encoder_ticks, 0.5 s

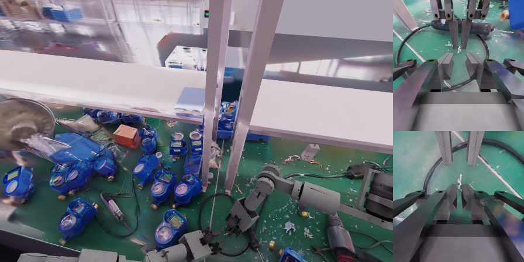R joints 131 -74 -145 -71 59 73 -63, 382 -159 43, -12 23 -97, 89 46 0, 8. L joints 72 101 -12 -52 43 25 -76, 355 -107 52, 36 -67 -65, -88 -47 -1, 24. Torso joints 88. Base. Camera 106 -2 954, 71 -1 -71, 0 -100 1
3535,1209,401,1240,2716,2876,1335,8,2868,3202,1915,1454,2535,2332,1187,24,88,0,0,2048

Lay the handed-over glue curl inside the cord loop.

3535,1209,401,1240,2716,2876,1335,5,2850,3240,1906,1533,2572,2296,1142,25,88,0,0,2048
